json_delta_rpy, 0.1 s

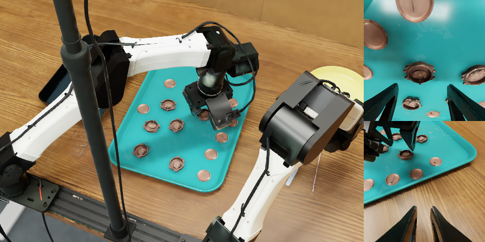R 355 -256 69, 29 78 -56, 93 -36 -2, 14. L 366 -75 44, 10 14 -99, -78 63 1, 58. Camera -343 -303 999, 55 22 -81, 38 -93 0

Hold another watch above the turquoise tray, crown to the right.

{"right": {"grip": 0.14}, "left": {"position": {"x": -0.2, "y": 0.2, "z": -2.4}}}
